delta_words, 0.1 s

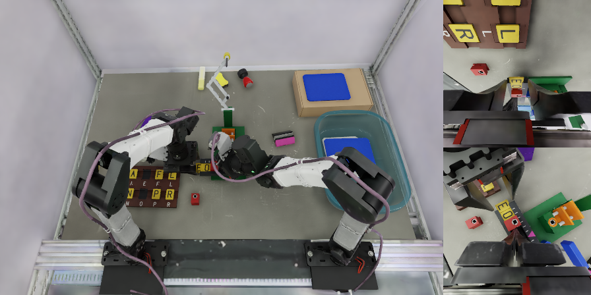R -36 896 435, -70 57 42, 51 0 86, 0. L -123 900 442, 1 100 1, 1 -1 100, 53. Camera 959, -3 87 49, 100 4 0

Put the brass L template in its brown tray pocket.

L left 1 down 6 near 2 tipaway 0 open 1
